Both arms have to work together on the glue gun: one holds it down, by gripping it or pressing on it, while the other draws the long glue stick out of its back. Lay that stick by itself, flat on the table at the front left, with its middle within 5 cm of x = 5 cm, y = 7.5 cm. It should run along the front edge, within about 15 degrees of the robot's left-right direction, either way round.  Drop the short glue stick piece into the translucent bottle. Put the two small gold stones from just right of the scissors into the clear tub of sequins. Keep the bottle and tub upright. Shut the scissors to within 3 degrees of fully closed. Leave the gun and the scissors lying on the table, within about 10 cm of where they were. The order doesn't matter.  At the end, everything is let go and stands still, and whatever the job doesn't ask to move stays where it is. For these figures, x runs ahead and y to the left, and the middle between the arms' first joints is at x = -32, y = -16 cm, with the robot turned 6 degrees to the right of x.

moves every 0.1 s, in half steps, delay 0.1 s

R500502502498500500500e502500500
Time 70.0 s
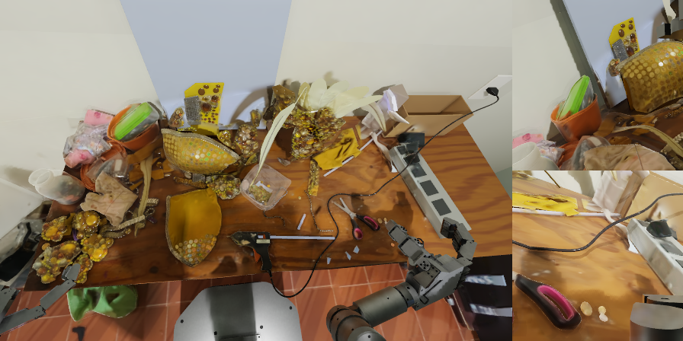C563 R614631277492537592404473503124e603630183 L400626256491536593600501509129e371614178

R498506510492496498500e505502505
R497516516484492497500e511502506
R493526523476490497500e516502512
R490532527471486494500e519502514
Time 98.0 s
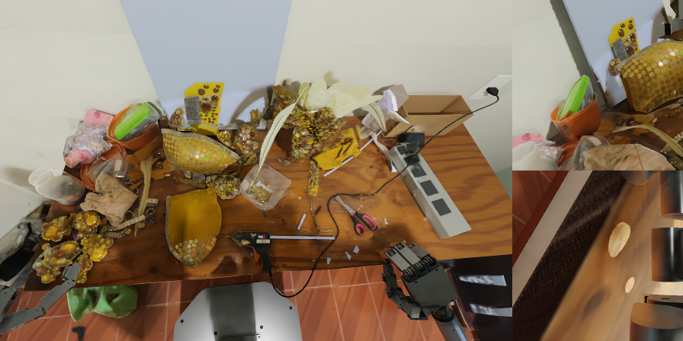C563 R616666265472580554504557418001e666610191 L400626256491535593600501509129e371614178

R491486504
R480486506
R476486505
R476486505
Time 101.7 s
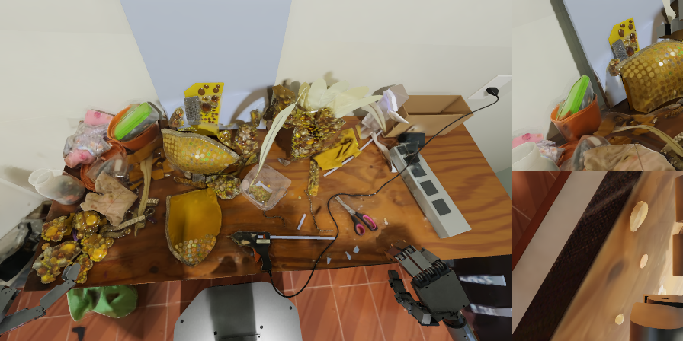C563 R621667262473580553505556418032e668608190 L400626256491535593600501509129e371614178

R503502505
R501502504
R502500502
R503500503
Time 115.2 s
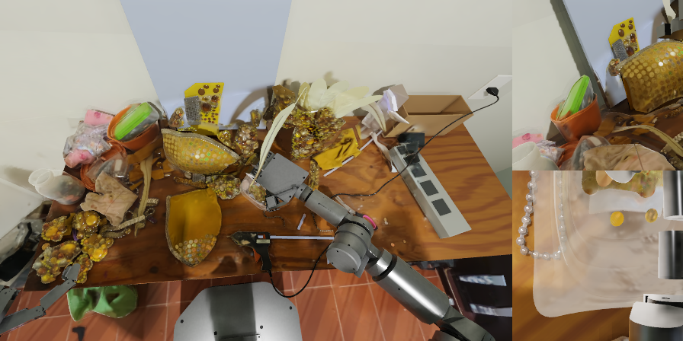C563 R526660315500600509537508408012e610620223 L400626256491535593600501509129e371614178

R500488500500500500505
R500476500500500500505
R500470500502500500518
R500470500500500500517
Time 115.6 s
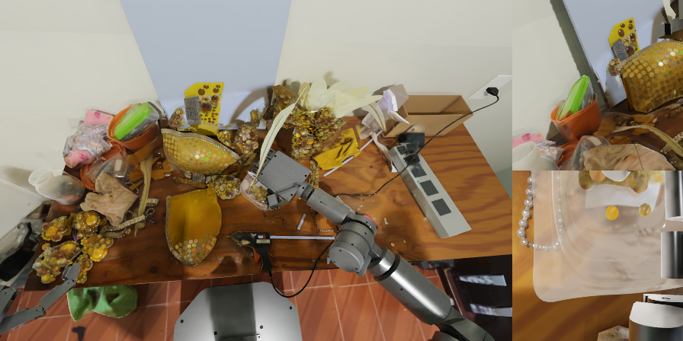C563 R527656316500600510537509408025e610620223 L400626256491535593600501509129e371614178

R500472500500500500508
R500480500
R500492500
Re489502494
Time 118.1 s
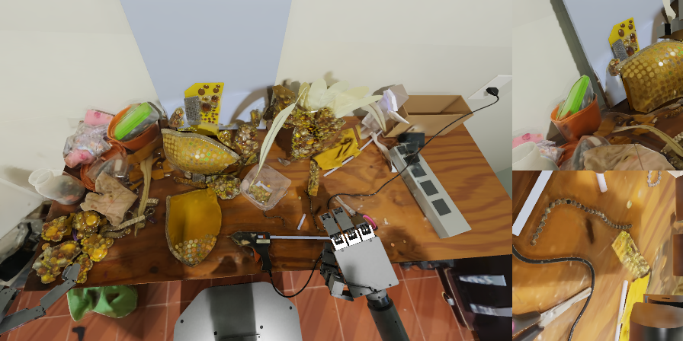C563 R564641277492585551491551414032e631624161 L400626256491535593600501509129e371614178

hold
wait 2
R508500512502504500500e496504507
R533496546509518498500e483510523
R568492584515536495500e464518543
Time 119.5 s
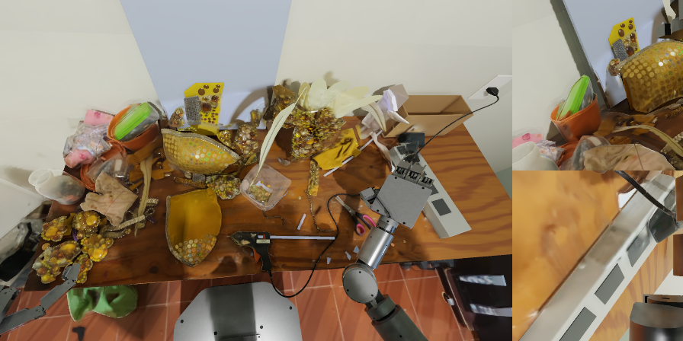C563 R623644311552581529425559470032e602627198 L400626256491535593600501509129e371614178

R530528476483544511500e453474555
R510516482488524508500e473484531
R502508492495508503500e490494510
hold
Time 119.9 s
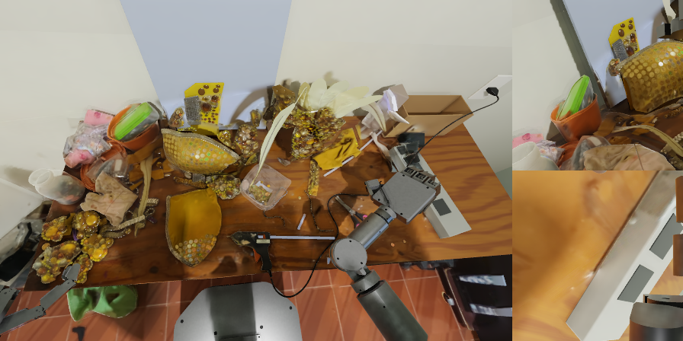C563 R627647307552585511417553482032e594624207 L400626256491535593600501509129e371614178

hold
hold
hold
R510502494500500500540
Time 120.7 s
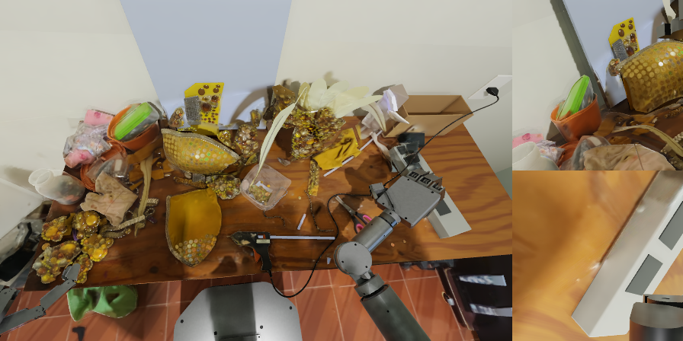C563 R631649304552585510417553483076e596625204 L400626256491535593600501509129e371614178

R519506490
R519506490500500500540
R521508486500500500540
R524508485500500500524
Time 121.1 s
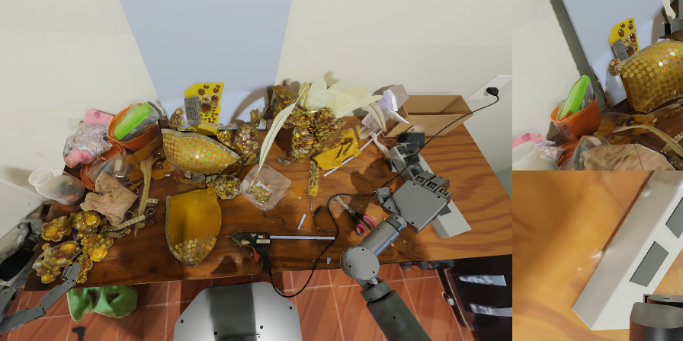C563 R636650302552585510417553483114e599626200 L400626256491535593600501509129e371614178

R523508487500500500509
R523508487500500500505
R519506490
R508514493
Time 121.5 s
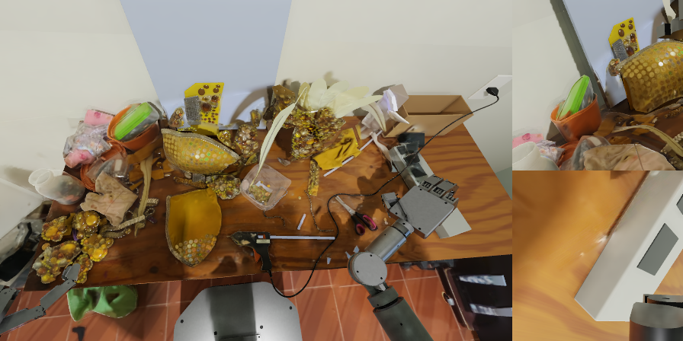C563 R640652299551585511417553483121e601627198 L400626256491535593600501509129e371614178

R500524498
R500528500
R502522500
R490510498
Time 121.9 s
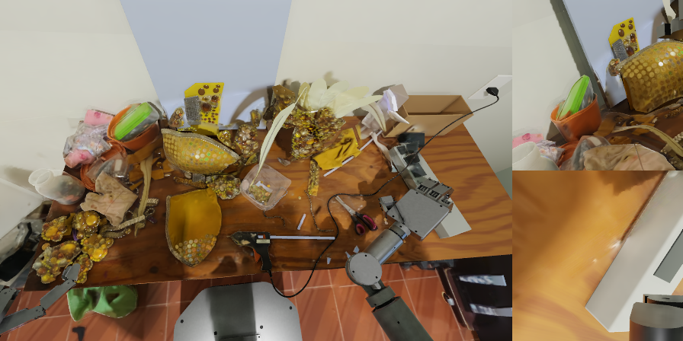C563 R640656299551585512416552483120e602627198 L400626256491535593600501509129e371614178

R477502495
R473500492
R471500492
R475502493
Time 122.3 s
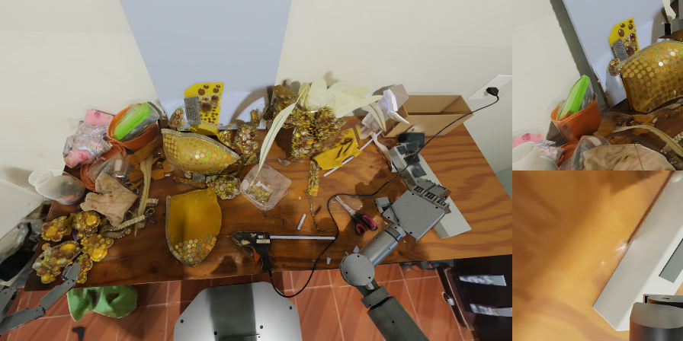C563 R636656298552585511417553483119e600627199 L400626256491535593600501509129e371614178

R486500497
R496498499
R502486500
R504476501
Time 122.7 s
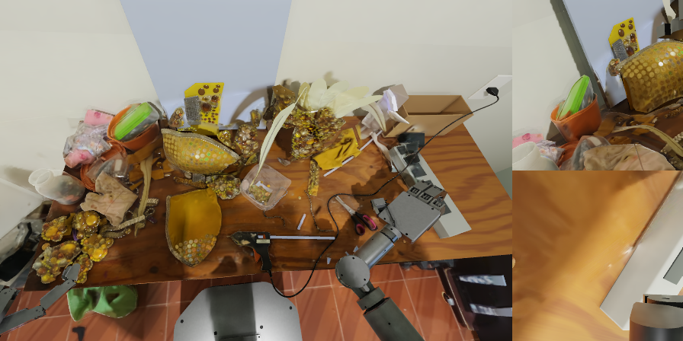C563 R634655297552585510417553483121e599627198 L400626256491535593600501509129e371614178

R506472501
R506474501
R503474503
R504478501
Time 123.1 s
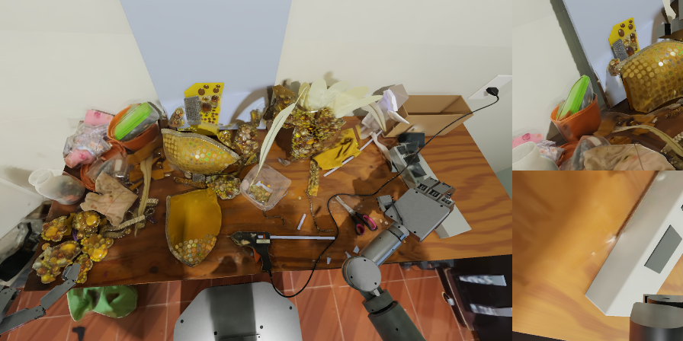C563 R635649298552585511417553483121e600627195 L400626256491535593600501509129e371614178

R495490505500484500500
R487498512500468500500
R487502512498462500500
R487502512498460500500
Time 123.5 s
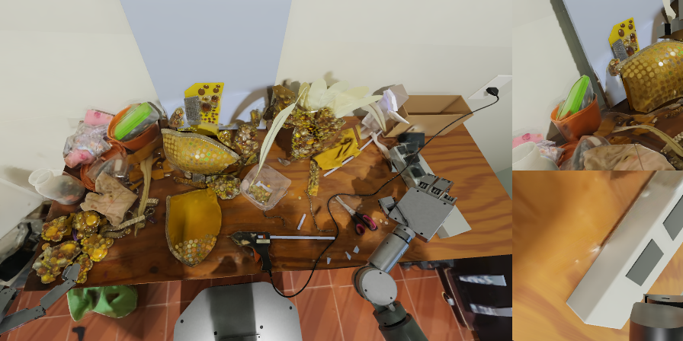C563 R633648300549585520421552468121e606629188 L400626256491535593600501509129e371614178

R485502511500460498500
R485502511500462498500
R487500512498462500500
R487500512498462500500
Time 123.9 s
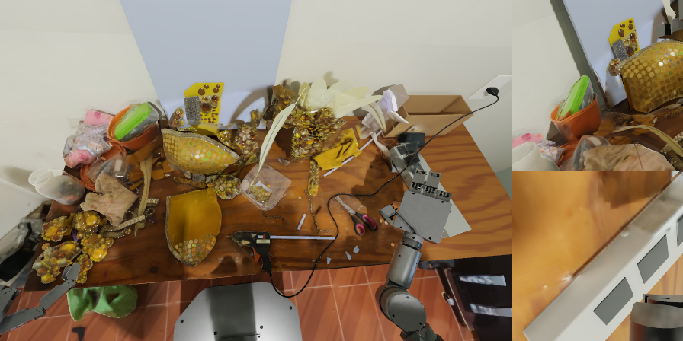C563 R630648302541585533433552447122e621629180 L400626256491535593600501509129e371614178

R485502511500462498500
R487502512500462498500
R489500512498462498500
R487500512498460498500
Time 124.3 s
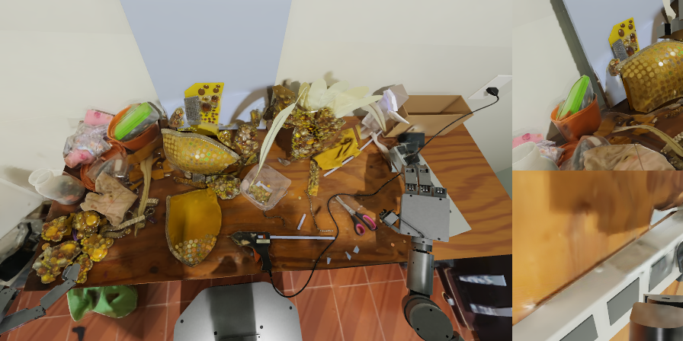C563 R627648305529586543451552430122e640624179 L400626256491535593600501509129e371614178

R487500512500460498500
R489500512501462496500
R489498514501462496500
R489498514501462496500
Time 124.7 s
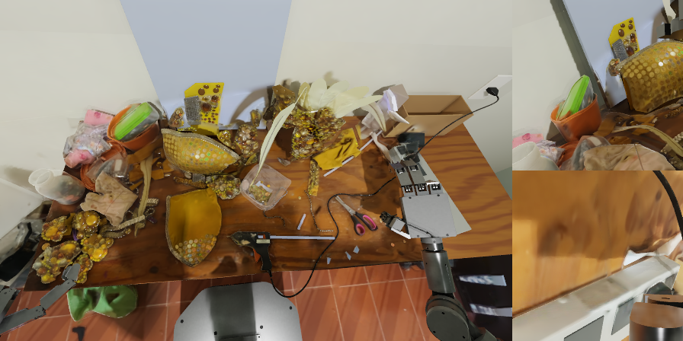C563 R623649307515586549473551419122e657616185 L400626256491535593600501509129e371614178

R489498514501462496500
R489498514501462496500
R496510509501480496500
R503522505503496497500
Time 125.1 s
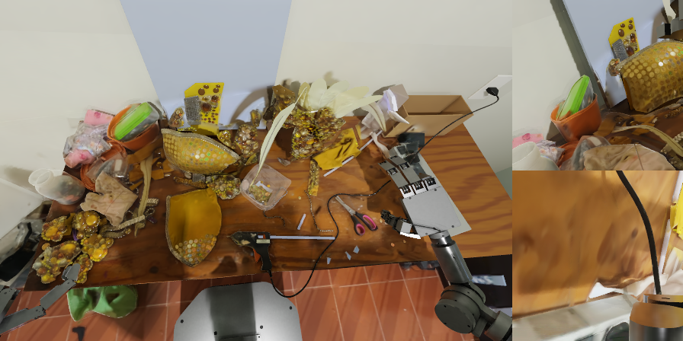C563 R621649310504585552493552415122e668608194 L400626256491535593600501509129e371614178

R500528500
R500520500
R500520500
R500526500
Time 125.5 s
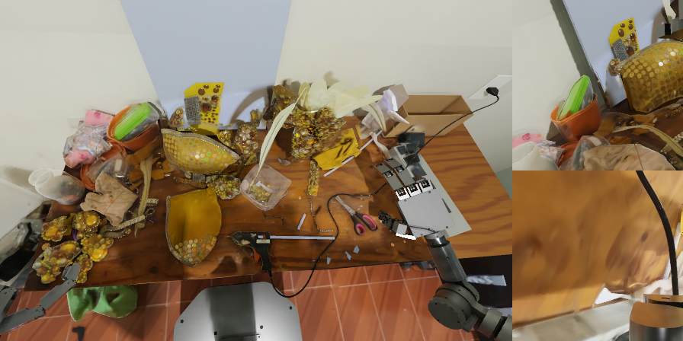C563 R622655310505585552493552415122e666609197 L400626256491535593600501509129e371614178

R500522500
R498508489
R499500477
R500502471
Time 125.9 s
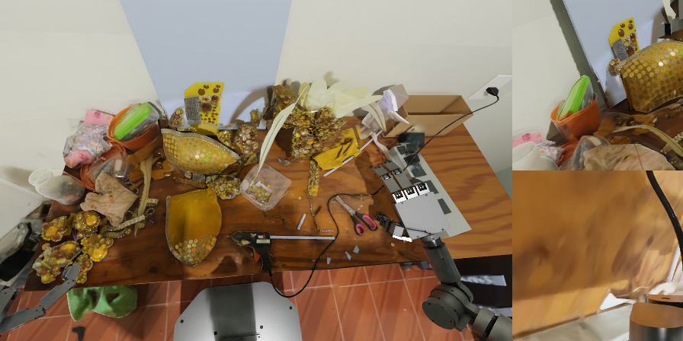C563 R621656308504584553493554416120e665610196 L400626256491535593600501509129e371614178

R500502471
R500502480
R500504480
R499502475
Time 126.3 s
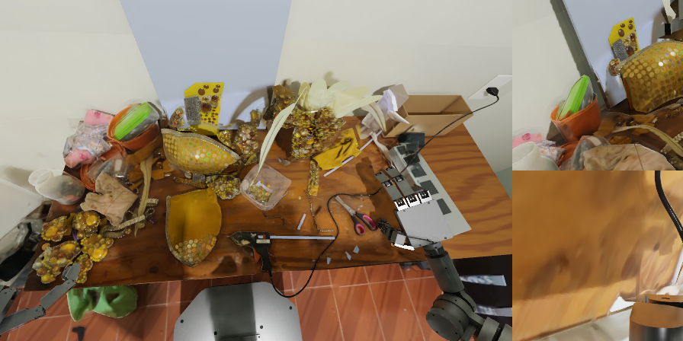C563 R621656303504584553493554416120e667609192 L400626256491535593600501509129e371614178

R498502471
R500502471
R500502480
R500502480
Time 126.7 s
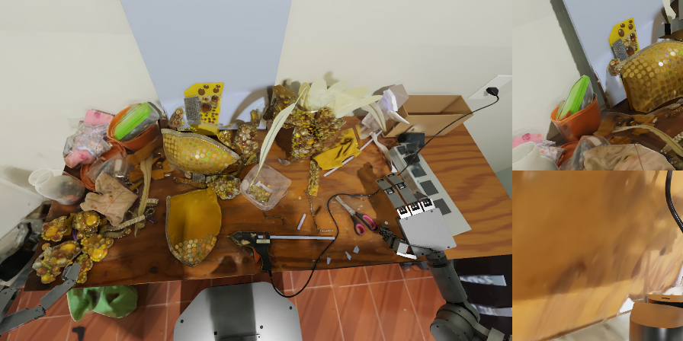C563 R621656298504585553492553416119e668608188 L400626256491535593600501509129e371614178

R499502475
R498502471
R498502471
R500502471
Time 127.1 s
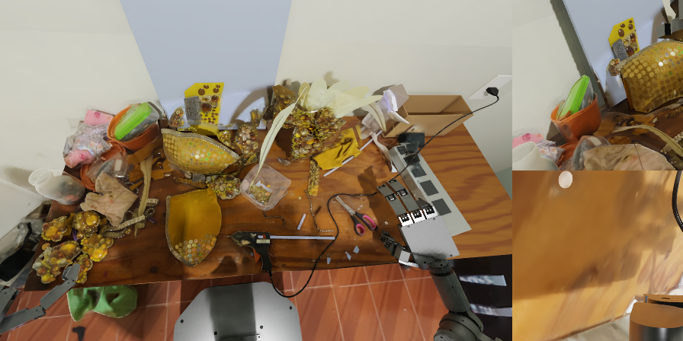C563 R621656292504585553492553416119e669607185 L400626256491535593600501509129e371614178

R501502469
R500502482
R500502484
R499500477
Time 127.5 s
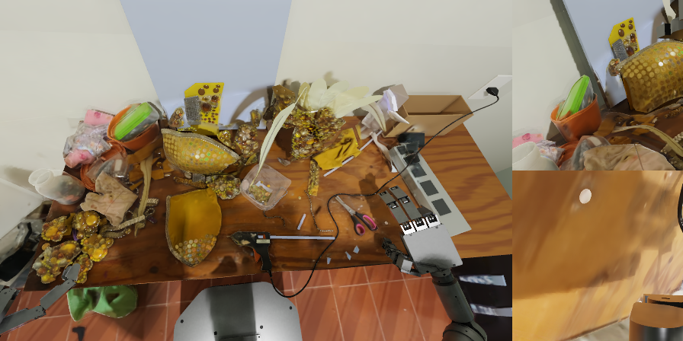C563 R621656288504584553493553416119e670606182 L400626256491535593600501509129e371614178

R500502473
R501502476
R501502478
R498502479
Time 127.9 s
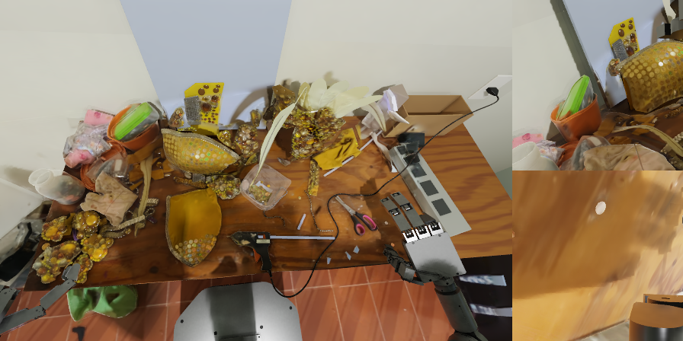C563 R621656283504585553492553416119e670605179 L400626256491535593600501509129e371614178

R498502481
R500502484
R500502490
R500500492
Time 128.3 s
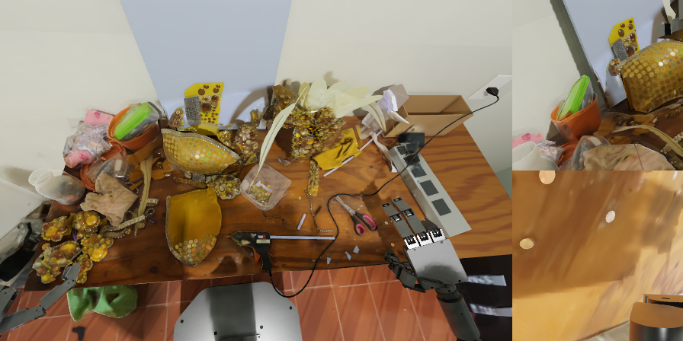C563 R620656280504584553493554416119e671604177 L400626256491535593600501509129e371614178

R500500490
R501502488
R500502490
R500500492
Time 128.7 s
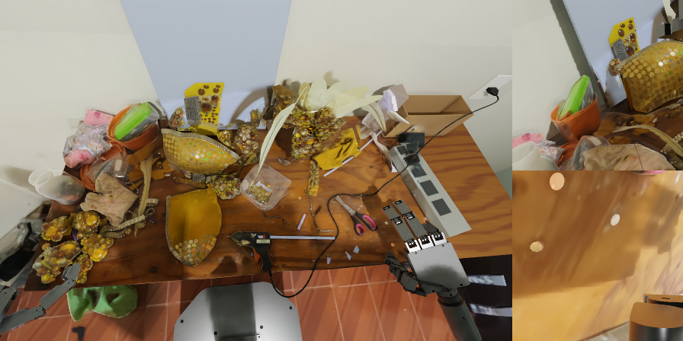C563 R621656278504584553493554416119e671603175 L400626256491535593600501509129e371614178

R500488498
R499478504
R499478504
R500488502
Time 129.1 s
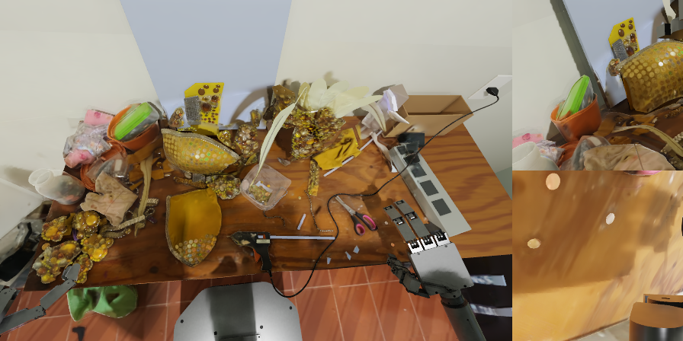C563 R620653278504585553493553416122e672602175 L400626256491535593600501509129e371614178

hold
hold
hold
R498504489500496502471
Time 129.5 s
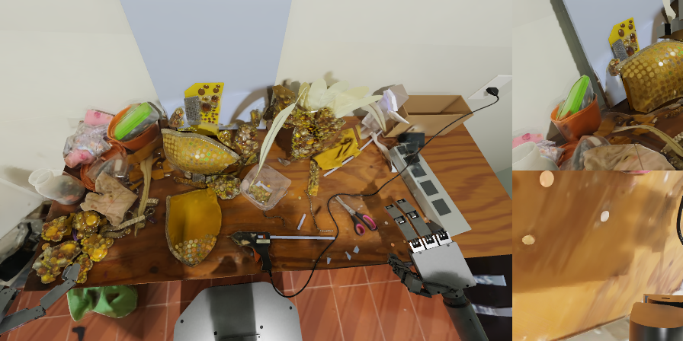C563 R620653278504585553493553416122e673601175 L400626256491535593600501509129e371614178

R495506476501494504471
R494506472501494504514
R491506474501492506500
R491506474501492506500
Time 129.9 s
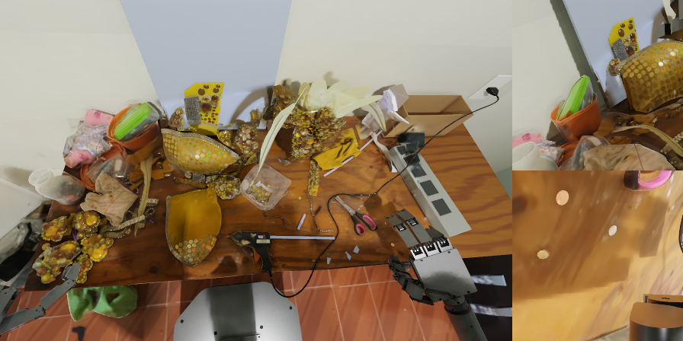C563 R619654273498585553495553415092e673601174 L400626256491535593600501509129e371614178

R493506474503494505500
R494506478501494504500
R494510478501492504471
R494514478503492507471
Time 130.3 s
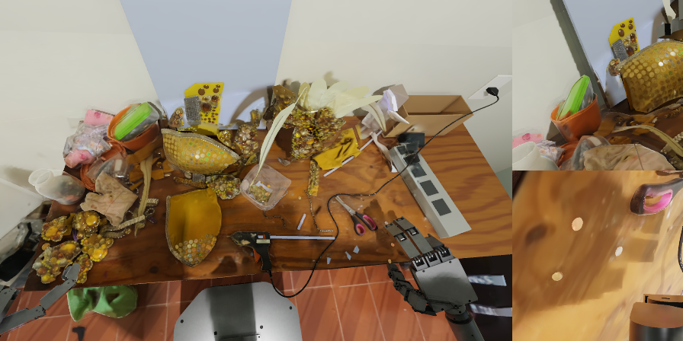C563 R618656268492584553497553415053e673601174 L400626256491535593600501509129e371614178

R494516478503492507512
R494514480503492507500
R494514482503492507500
R495510487503494505500
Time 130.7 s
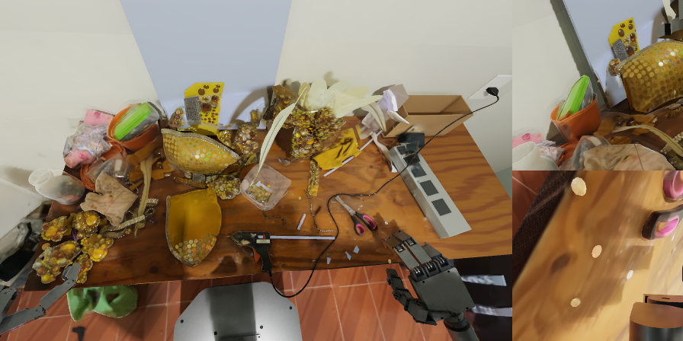C563 R616659263485583554500554416062e672603176 L400626256491535593600501509129e371614178

R498512491501494504471
R499516496501494504471
R498516498503494505513
R498514498503494505500
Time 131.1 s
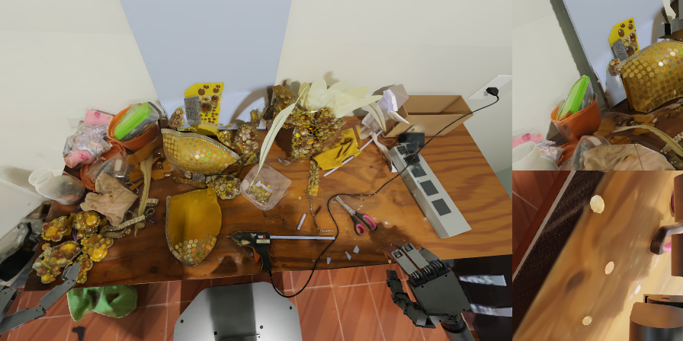C563 R616662262479582554502555417032e670606178 L400626256491535593600501509129e371614178

R498512498501494504500
R498510498
R500510500502496502500e496508526
R498510500501496504500e496508530
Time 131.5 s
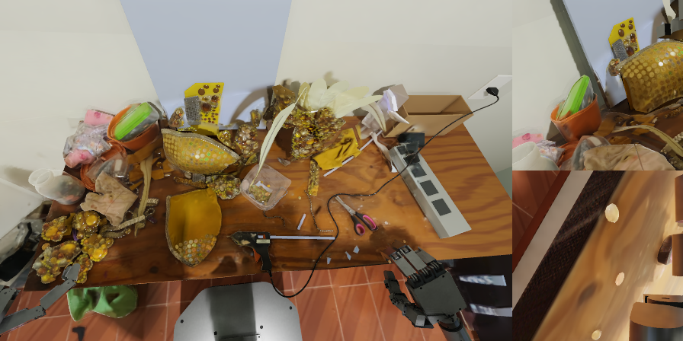C563 R615665261475581554503556417032e668608180 L400626256491535593600501509129e371614178

R500506500
R502504502
R505504505
R505502505e502500521
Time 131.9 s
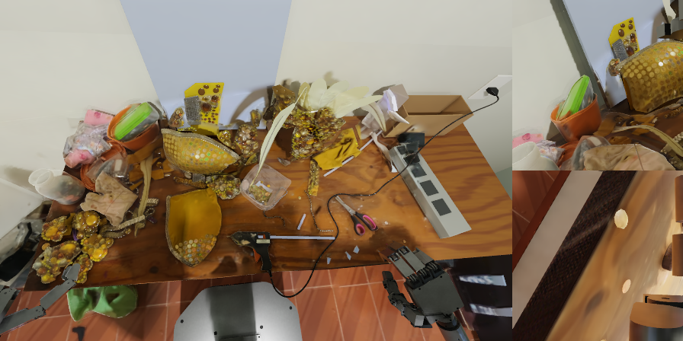C563 R616666261474580554503556417032e667609184 L400626256491535593600501509129e371614178

R503502503e503498523
R503502503
R503502505
R503502505
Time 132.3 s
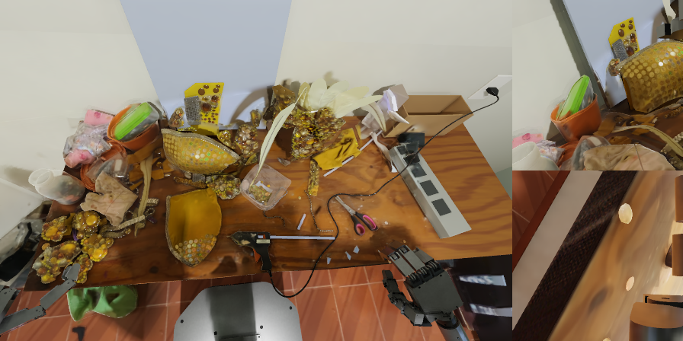C563 R616667262474580554503556417032e667609186 L400626256491535593600501509129e371614178

R503502503
R503502503
R503502505e500500520
R503502505e501500523
